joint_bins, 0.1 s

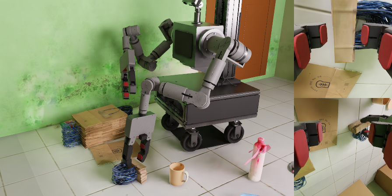R joints 146 -101 70 95 45 -118 52, 433 -69 355, 13 57 -81, -12 82 56, 106. L joints -119 -83 136 -83 -21 91 -157, 515 301 92, 15 -4 -99, 93 34 13, 73. Camera 933 1683 994, -32 -89 -34, -94 34 0

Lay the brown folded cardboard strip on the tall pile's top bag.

128 128 128 128 128 128 128 255 128 128 128 128 128 128 128 150
